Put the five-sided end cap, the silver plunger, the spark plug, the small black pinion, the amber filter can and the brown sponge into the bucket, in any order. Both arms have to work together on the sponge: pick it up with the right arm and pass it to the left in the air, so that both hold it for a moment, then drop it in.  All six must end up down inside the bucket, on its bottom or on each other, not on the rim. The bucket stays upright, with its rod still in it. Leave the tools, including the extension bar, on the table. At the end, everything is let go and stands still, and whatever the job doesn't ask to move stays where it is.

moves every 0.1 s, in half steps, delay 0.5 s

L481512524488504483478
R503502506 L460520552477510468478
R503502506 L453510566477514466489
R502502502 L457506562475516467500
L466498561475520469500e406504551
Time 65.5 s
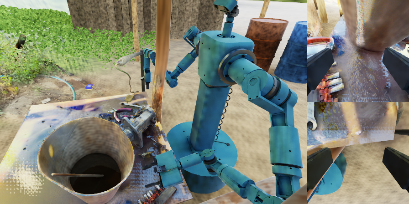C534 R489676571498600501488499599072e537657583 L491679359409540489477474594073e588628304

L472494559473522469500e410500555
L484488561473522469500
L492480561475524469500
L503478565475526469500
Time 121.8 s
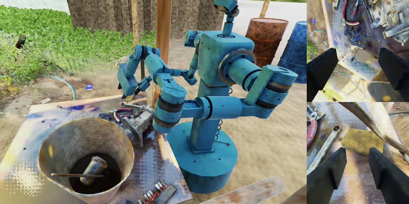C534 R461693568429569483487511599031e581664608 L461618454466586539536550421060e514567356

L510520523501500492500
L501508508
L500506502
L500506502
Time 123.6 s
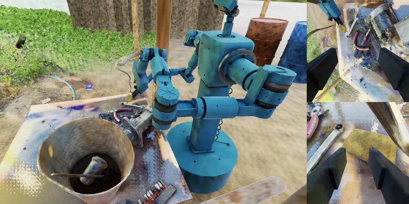C534 R455699564431568475473508596031e575660616 L476622474479584550531554422060e512574365

R544502504503494492500e503470547
R547502509505494492500
R548500507503492494500
R550502507503494492500
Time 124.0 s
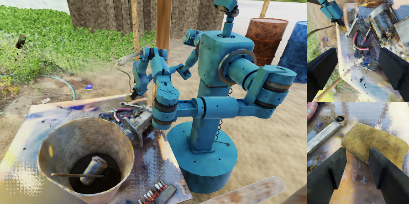C534 R454701564432569474464500593031e570654624 L476622474479584550531554422060e512574365

R550504507505494492500e504468541
R548502505505492492500e499462544
R547502509505492492500
R528486503
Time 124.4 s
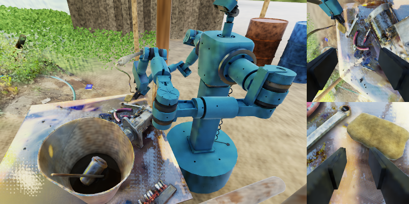C534 R463701565437572472459501591031e571650631 L476622474479584550531554422060e512574365

R508474503500500504500
R492460517494500516540
R487454533490500519540e541470536
R481464530487496525528e547470533
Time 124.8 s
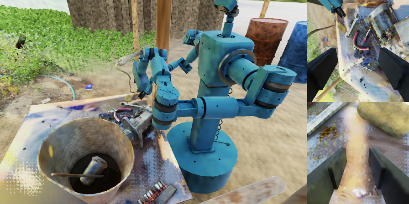C534 R474702566443577471455500589031e574645638 L476622474479584550531554422060e512574365

R474472521485490533513
R482478522485484529500
R490474521486480523500
R495476530492474519500
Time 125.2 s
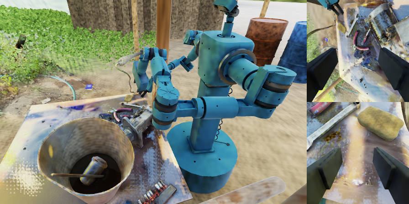C534 R473694569437570467454500589060e579641642 L476622474479584550531554422060e512574365

R501478532498468518500
R504482541509462513500
R507488547517458508500
R507496553524458502500
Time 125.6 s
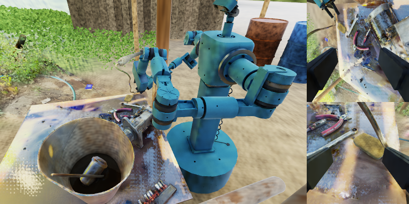C534 R468686572428549451444500583072e584632649 L476622474479584550531554422060e512574365

R505502549528460499500e438426514
R499516534529464493500e442458500
R498534518529468487500
R498542500525476489500
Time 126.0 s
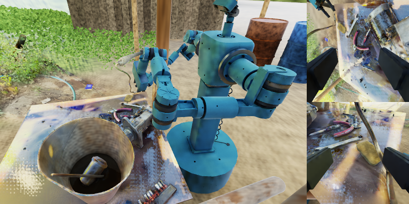C534 R471682578441544432422492562072e575614659 L476622474479584550531554422060e512574365

R487540489521484492500
R493524489511492495500
R494500495
hold
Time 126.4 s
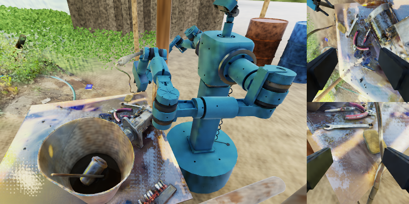C534 R473688585466563430407488535072e560601661 L476622474479584550531554422060e512574365

hold
R494512483501514510460
R488524465502528522460
R502526458500534518460
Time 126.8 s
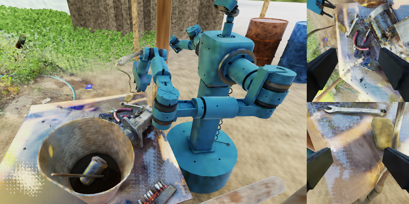C534 R472693583473570434405489528072e552600659 L476622474479584550531554422060e512574365

R508522457497536514471
R510512457491538513486
R514510457483540510494
R512504461477542510500
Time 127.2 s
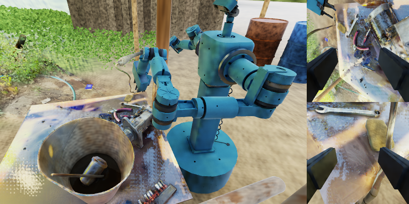C534 R469695581459567439410479538044e557605658 L476622474479584550531554422060e512574365

R510496465473544511500
R501494474471546509500
R492492481471546509500
R471494485473544509500
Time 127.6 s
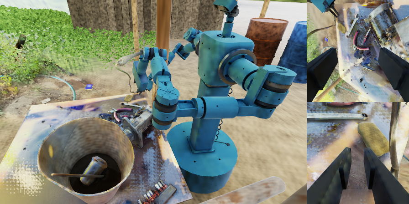C534 R468697572434558451428473564016e572623652 L476622474479584550531554422060e512574365

R457502488473546507500
R451504491481536506500e515572349
R450510493486526503500e490548380
R472504495492514501500
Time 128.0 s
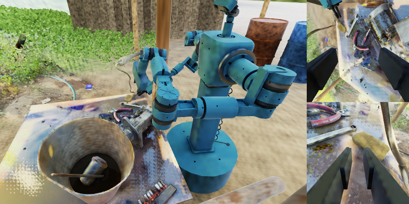C534 R467693567415542467457483589016e592649631 L476622474479584550531554422060e512574365

R494498495
hold
hold
hold
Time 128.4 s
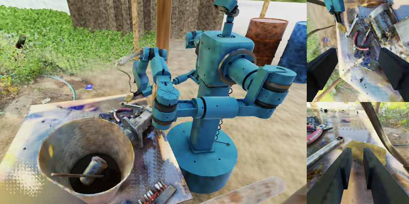C534 R457695566407535486484495599016e599664605 L476622474479584550531554422060e512574365

hold
R474506497496514502500
R448512499490526501500
R453514491492516499500
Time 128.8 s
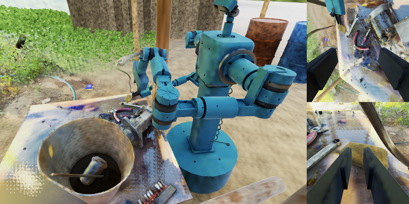C534 R456695565407535487485496599016e597667596 L476622474479584550531554422060e512574365

R467512493498506498500
R484518498500500496500
R496524498498494496500
R500516502
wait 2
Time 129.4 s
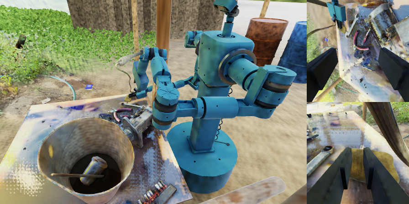C534 R447698566406535498498500600016e592670586 L476622474479584550531554422060e512574365

hold
R522502502501500490500
R544504502502500478500
R550500501503498474500
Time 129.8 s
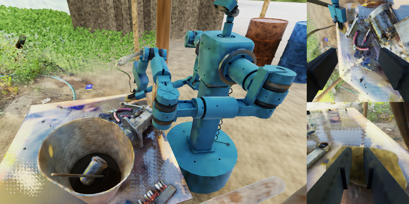C534 R446701565407536495495501600016e590670589 L476622474479584550531554422060e512574365

R552500501501498474500
R550500503501500472500
R550502503501500470500
R550500501501498470500
R548500503501500470500
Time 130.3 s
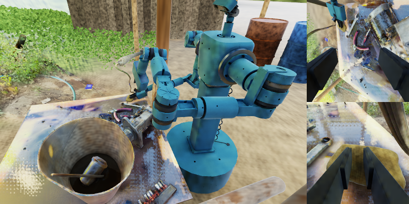C534 R453700566413548496496501600016e589668597 L476622474479584550531554422060e512574365

R524486502502500482500
R502468498501500492500
R506468501501496494540
R514468501501490494540
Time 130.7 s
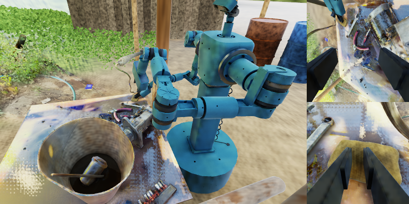C534 R465701566426567496495501600016e585665605 L476622474479584550531554422060e512574365

R497474510505486513540
R474478517507482531528
R479488526511474533512
R481488526512468535500
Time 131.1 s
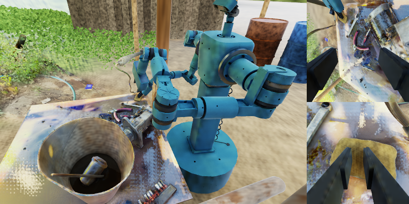C534 R469698567435576496494500600029e581664608 L476622474479584550531554422060e512574365

R489490527511462529500
R495490528511458525500
R501488530512454521500
R507490529511452515500e470392618
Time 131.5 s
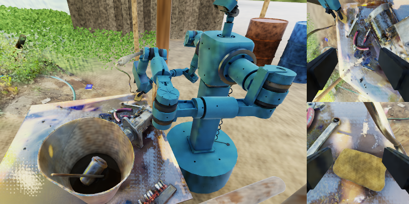C534 R465691569423563488479493598072e585660617 L476622474479584550531554422060e512574365

R512488537511450507500e443366621
R516488544514448503500
R517484552515450495500
R523486555515450487500
